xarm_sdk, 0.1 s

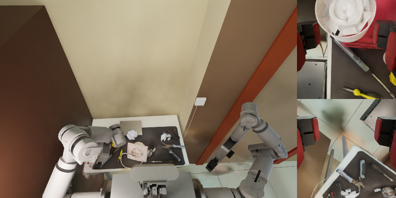R 252 -432 207, -6 5 -100, -61 79 8, 106. L 340 376 103, 0 42 -91, 100 0 0, 106. Camera -114 32 1259, 66 -3 -75, -3 -100 1
right.set_servo_cartesian([251.9, -431.9, 206.6, 175.6, -1.1, -142.1])
right.set_gripper_position(850)
left.set_servo_cartesian([340.2, 375.7, 103.0, 179.8, -24.7, 90.3])
left.set_gripper_position(850)

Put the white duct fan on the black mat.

right.set_servo_cartesian([251.9, -432.0, 206.6, 175.7, -1.1, -142.1])
left.set_servo_cartesian([340.1, 378.8, 101.9, 179.7, -24.5, 90.4])
